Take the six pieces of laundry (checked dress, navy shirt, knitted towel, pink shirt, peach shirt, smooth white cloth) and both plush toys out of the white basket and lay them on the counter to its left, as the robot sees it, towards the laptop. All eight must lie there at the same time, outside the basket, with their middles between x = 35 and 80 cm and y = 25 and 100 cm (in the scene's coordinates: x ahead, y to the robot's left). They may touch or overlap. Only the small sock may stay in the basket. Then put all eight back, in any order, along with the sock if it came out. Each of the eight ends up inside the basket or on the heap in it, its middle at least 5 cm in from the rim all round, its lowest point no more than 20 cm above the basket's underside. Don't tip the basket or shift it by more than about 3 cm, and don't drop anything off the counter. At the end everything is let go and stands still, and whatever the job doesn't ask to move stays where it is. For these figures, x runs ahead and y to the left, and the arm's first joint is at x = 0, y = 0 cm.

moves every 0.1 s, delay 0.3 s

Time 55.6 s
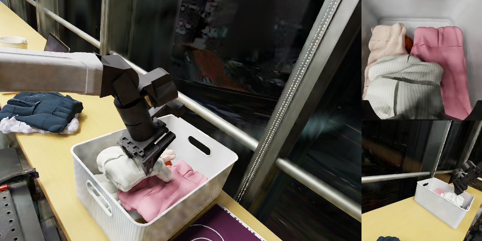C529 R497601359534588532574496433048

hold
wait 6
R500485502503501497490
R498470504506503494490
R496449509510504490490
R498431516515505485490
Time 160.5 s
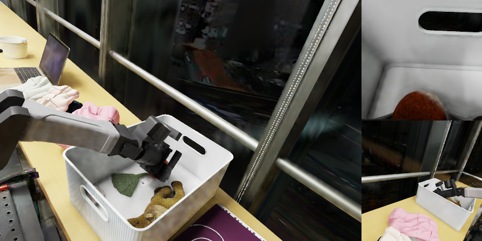C529 R511635395545563564581501441074

R491506498496498503460
R491507498497498503460
R493505499498498502460
R494494499
R494485498
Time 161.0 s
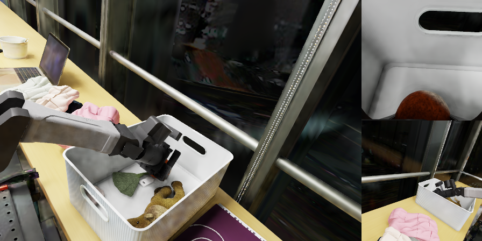C529 R510634394544564563581501442060

R492472495
R490458492500500501490
R490445491
R493432492
R497429495503501497490
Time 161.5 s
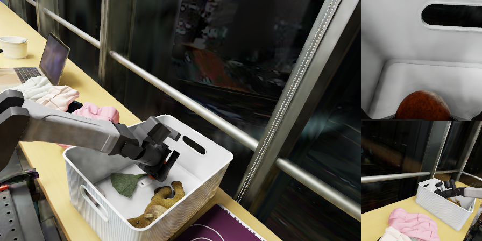C529 R508635393542566562582501443060

R498433495504501497490
R499449497504501497490
R499465496503501498490
R498475497
R498478497
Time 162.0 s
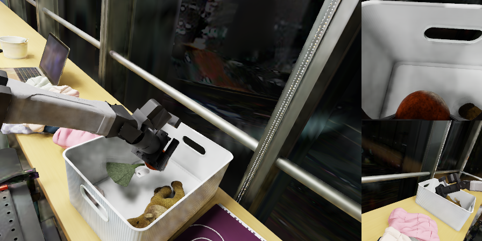C529 R506620392542566562582500443060

R499475498
R501473498503501498490
R501473499503501498490
R502474502503500497490
R503480502503500498490
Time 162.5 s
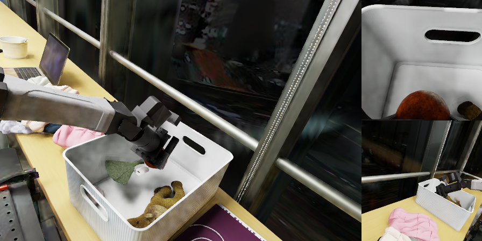C529 R505620391541568561582501443060

R501492501
R500502500
R500506500
R501506500
R501506500
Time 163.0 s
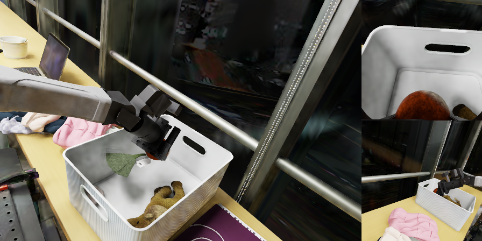C529 R506612391543565563582500443060

R501506499
R501505499
R501505499
R501505499
R501505499
R501505499
R497491495500502500490
R493477491500504500490
R487457485500506500490
R482434481500508499490
R476415483501508497490
R480427489502506496490
